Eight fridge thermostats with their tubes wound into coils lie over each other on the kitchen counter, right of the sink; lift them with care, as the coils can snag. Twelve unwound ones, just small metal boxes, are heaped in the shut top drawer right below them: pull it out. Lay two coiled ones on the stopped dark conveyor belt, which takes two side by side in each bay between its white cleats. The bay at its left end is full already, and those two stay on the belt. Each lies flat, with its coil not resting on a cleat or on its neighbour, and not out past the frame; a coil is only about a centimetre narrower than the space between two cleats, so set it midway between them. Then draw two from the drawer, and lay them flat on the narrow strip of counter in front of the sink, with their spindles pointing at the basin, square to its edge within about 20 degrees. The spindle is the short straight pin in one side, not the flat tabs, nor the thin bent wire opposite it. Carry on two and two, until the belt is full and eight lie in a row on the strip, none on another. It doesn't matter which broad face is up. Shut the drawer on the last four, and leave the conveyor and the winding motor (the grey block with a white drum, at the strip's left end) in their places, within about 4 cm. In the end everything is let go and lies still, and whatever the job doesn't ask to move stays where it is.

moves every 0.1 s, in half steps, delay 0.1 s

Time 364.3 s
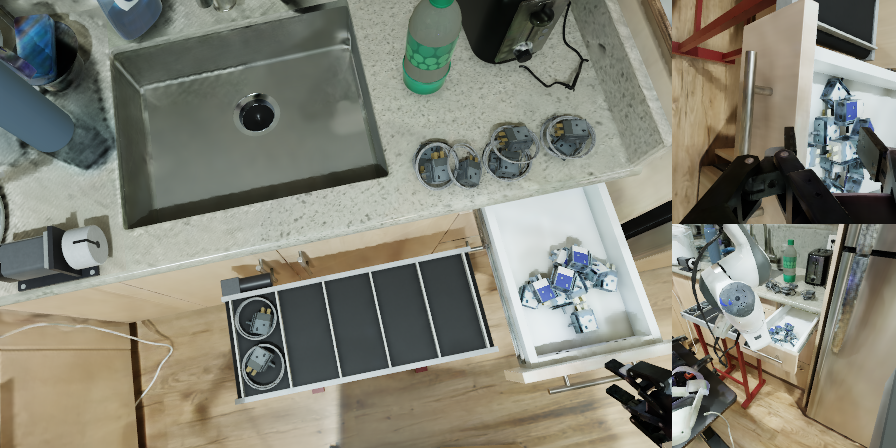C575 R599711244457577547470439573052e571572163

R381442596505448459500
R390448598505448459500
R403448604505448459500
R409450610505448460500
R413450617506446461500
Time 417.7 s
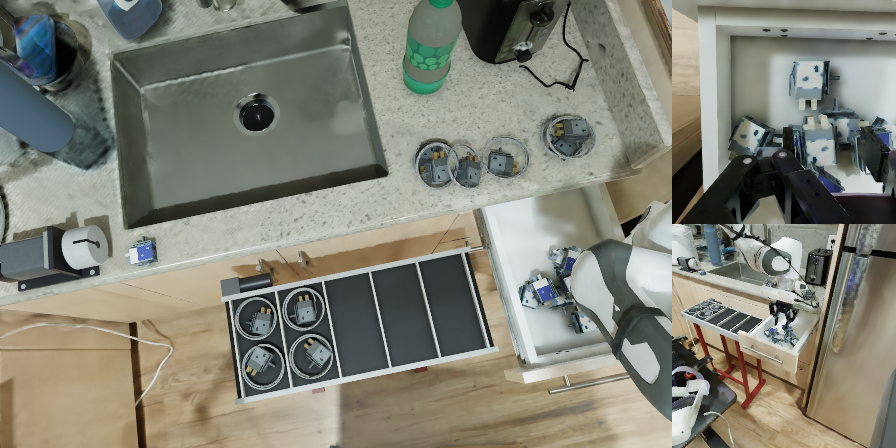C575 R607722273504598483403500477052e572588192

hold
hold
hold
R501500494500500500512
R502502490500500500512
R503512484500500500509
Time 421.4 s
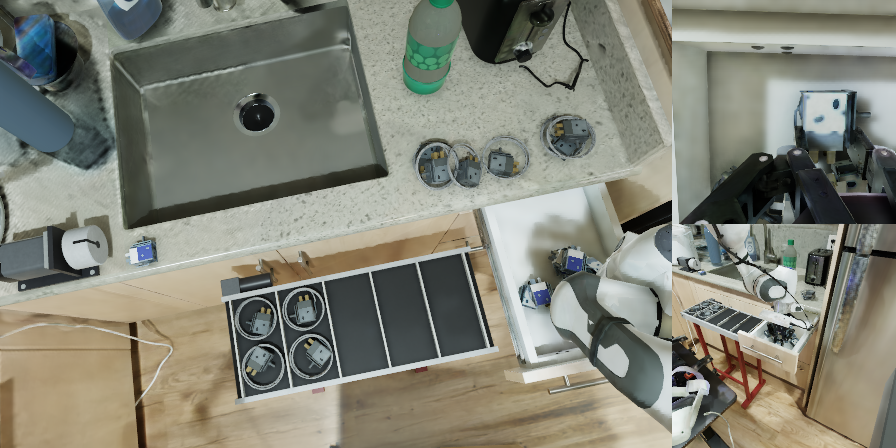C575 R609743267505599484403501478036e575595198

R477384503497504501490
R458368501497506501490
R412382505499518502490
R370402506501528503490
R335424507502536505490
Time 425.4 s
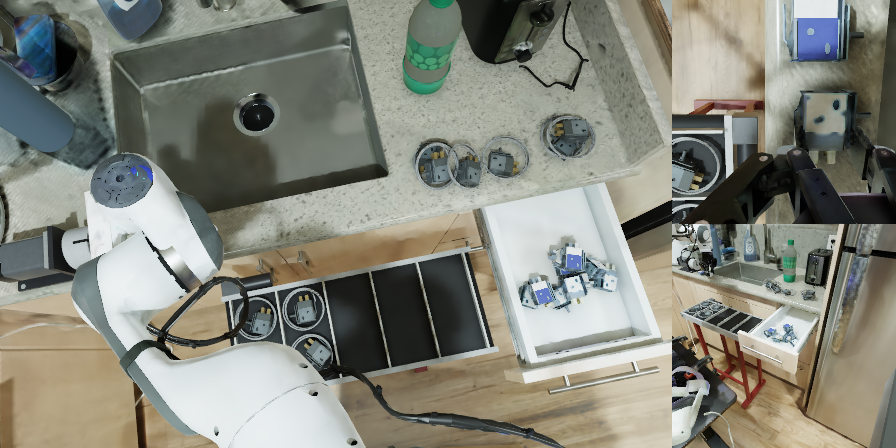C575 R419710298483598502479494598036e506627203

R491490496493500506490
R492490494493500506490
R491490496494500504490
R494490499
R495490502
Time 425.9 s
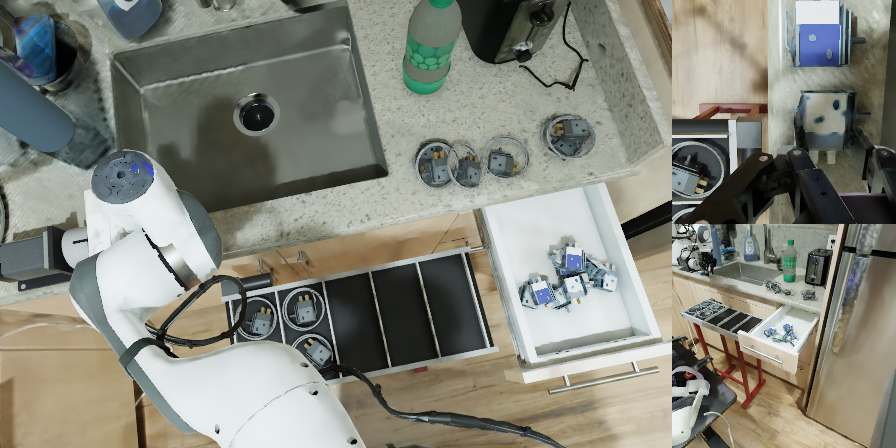C575 R419710297482598500480497598036e506628203

R496492505
R498496504
hold
hold
hold
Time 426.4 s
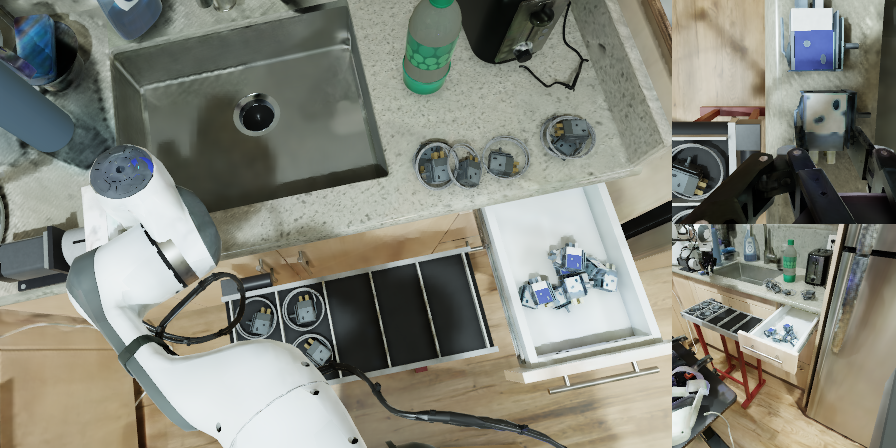C575 R418709298481598499480497598036e505629204

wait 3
R502504496
R502508496
R504510495
R504512495498500499490
R504510495e502500501
R503508497
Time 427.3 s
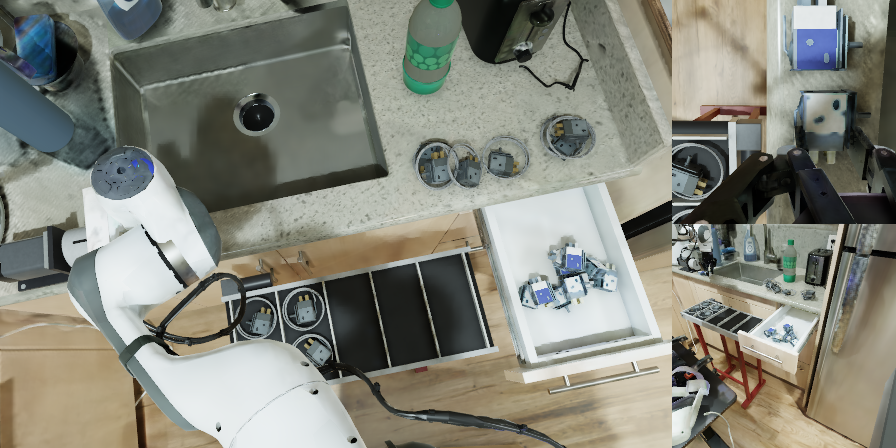C575 R418710297481598499479497598036e505630204

R503504497500500500516
R503504497500500500516
R502504496500500500516
R502504496500500500510
R505482498
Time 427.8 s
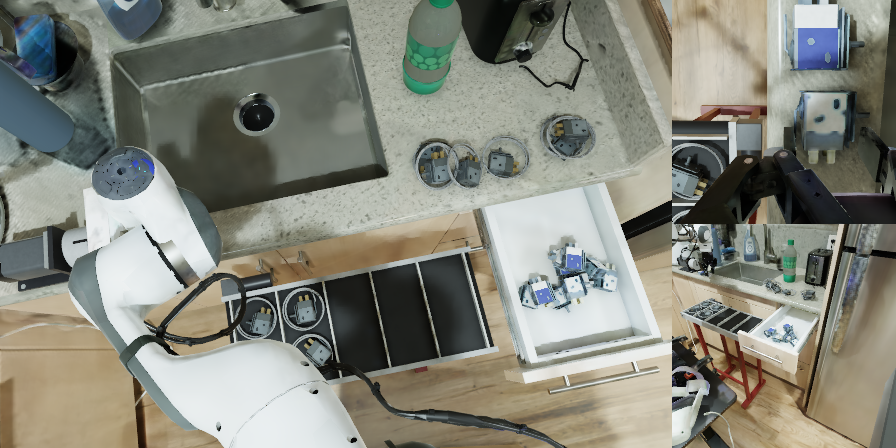C575 R418710297481598499479497598052e505630204

R505460498
R525432503499496502500
R548408506501492503500
R595420512502482505500
R635438512503472508500
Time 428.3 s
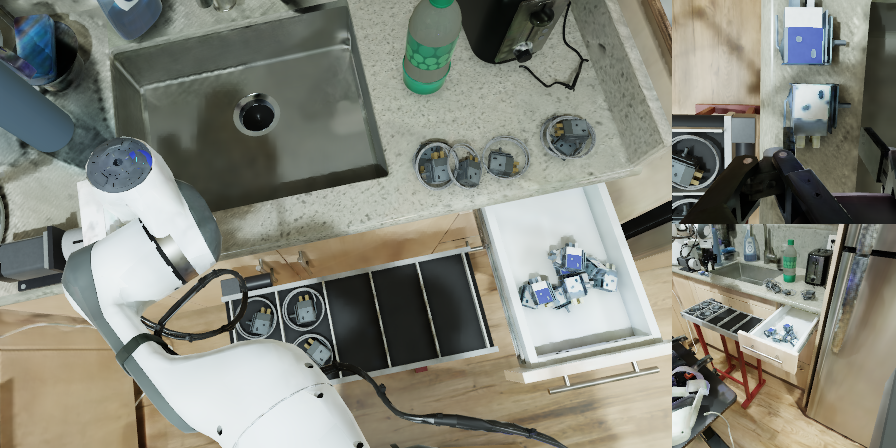C575 R422701300480598501476494597052e509623204

R663460514506466511500
R678472509508462512500
R678478503510460513500
R674476497511458514500
R668474496513458515500
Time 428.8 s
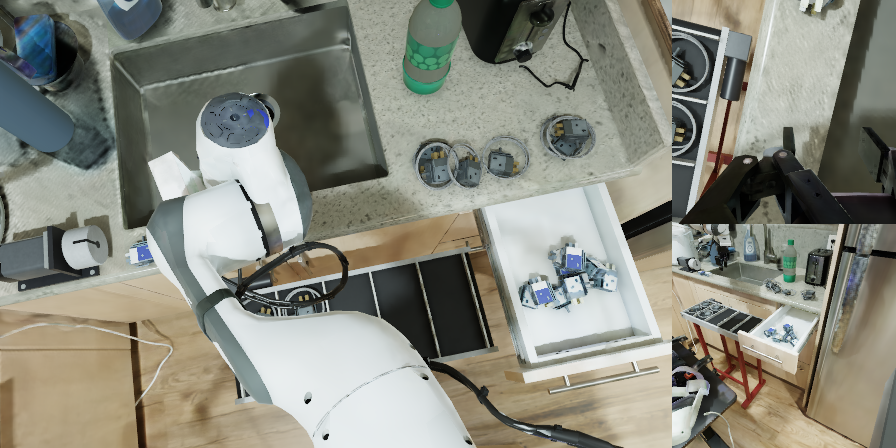C575 R450697309473596501457487590052e524608205

R666472497516458514500
R664472501518458513500
R660474504518458513500
R659476508520458513500
R657476511520458513500
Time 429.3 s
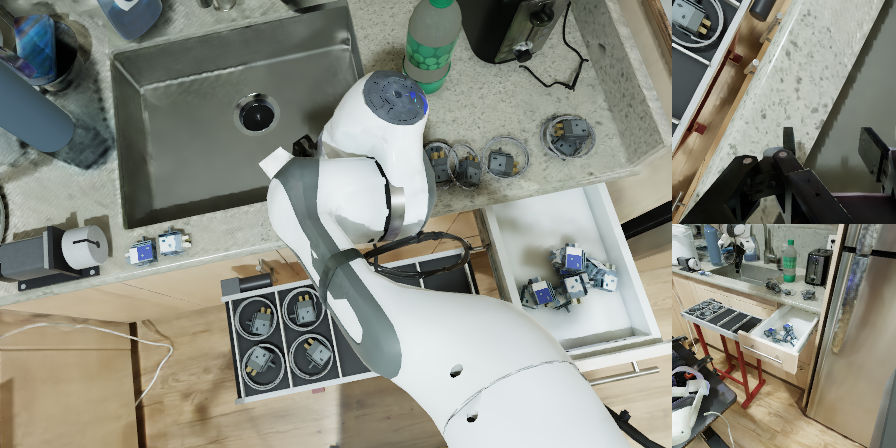C575 R484693314465594502437475574052e543598203

R656480515520458513500
R655482517521458512500
R653486516521458512500
R652488518521458512500
R650492521520458513500
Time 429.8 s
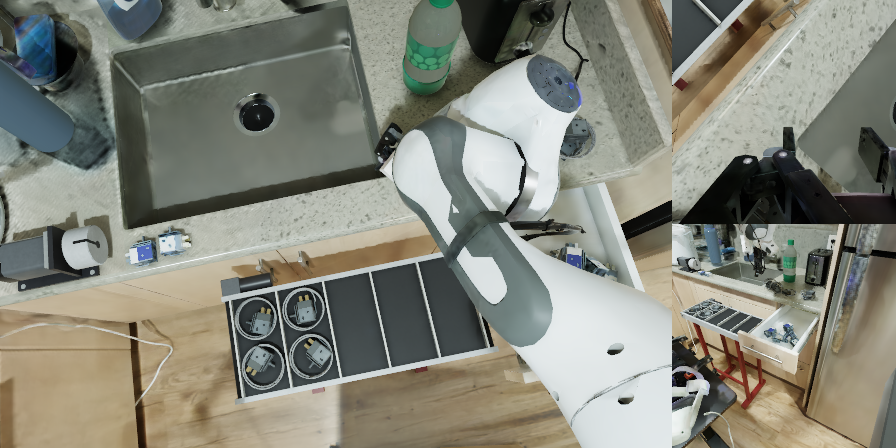C575 R518692320458590505423461551052e558596203

R649496529522460514500
R641502537522462514500
R636508543522462514500
R615510543520468513500
R595510543518472513500
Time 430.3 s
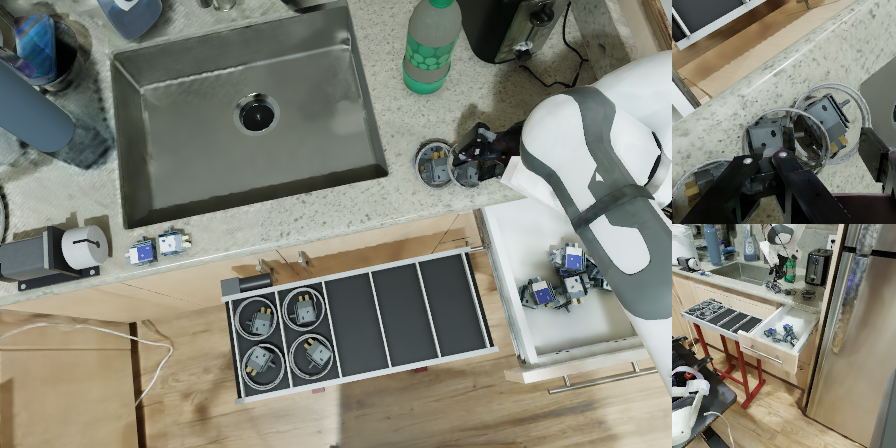C575 R551692324450587506417450524052e572602204

R565506536515478511500
R543502532512484508500
R520498524506490505500
R505494518503494503500
R497492512
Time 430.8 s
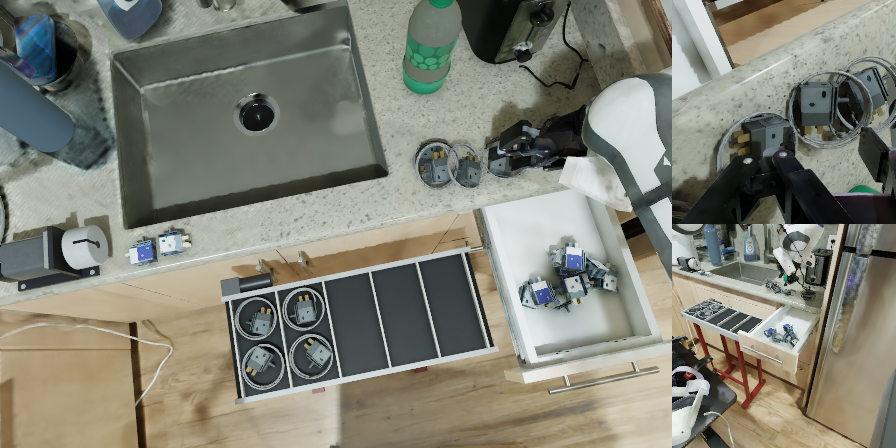C575 R561694327446584507417446513052e579609207

R498494510
R499494508
R499496506
R502498505
R503500503
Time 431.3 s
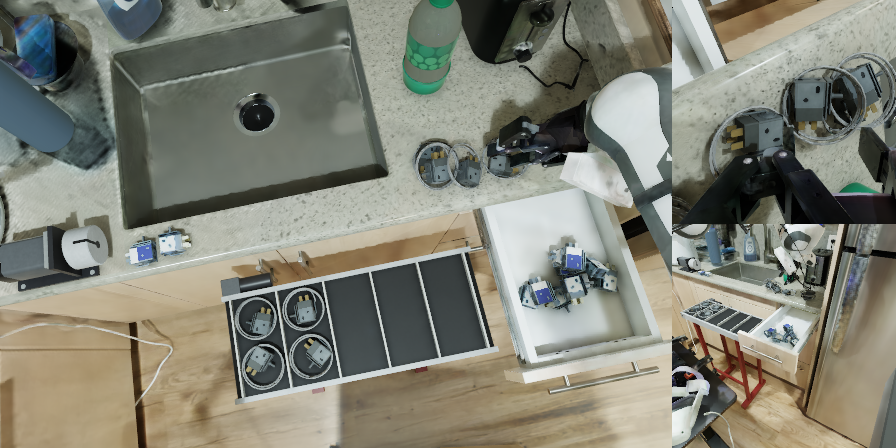C575 R560693329445583507418444512052e579611208

R504502500
R504502500
R503502497
hold
hold
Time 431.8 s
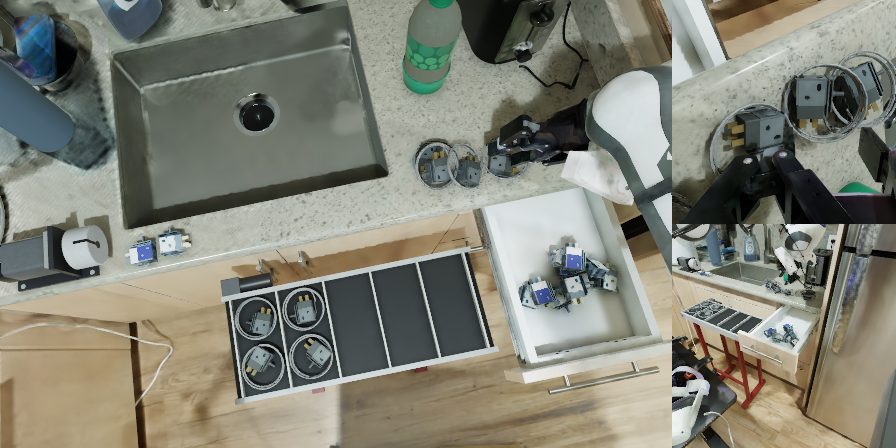C575 R561693329445583507417445511052e579612209

hold
hold
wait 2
R498500495
R496502489
R491506485499500497500
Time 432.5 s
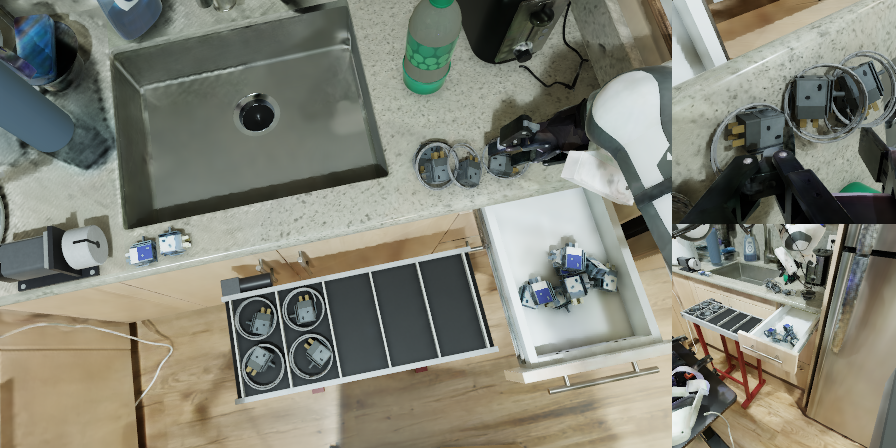C575 R561693329445583507417445512052e579612209

R488510482
R485518485
R483524490
R478532495
R475538497502502495500
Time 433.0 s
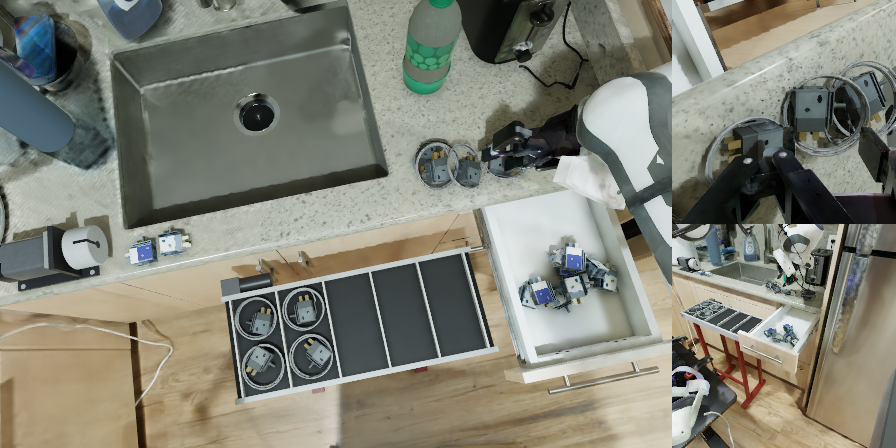C575 R558697327445583505418445512052e579612209

R473544501502502495500
R472546503504502495500
R473546506504502495500
R475544506
R482538507
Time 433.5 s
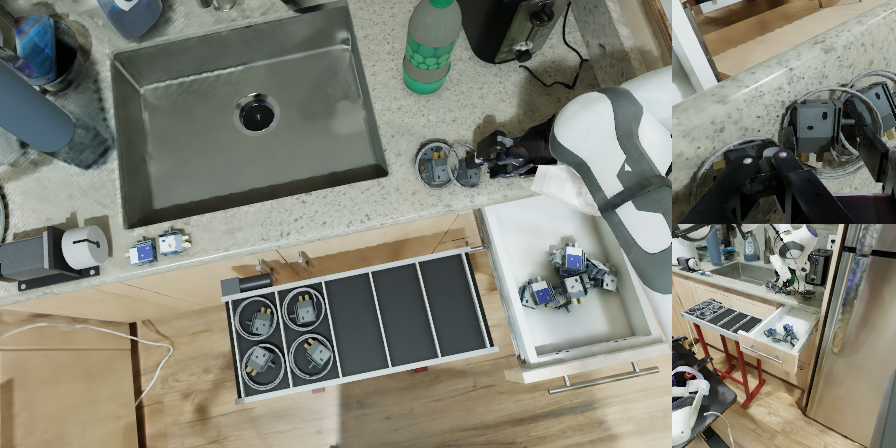C575 R554703327445584505417445512052e578612209

R486530507
R490522507
R495516506
R498510505
R499508506
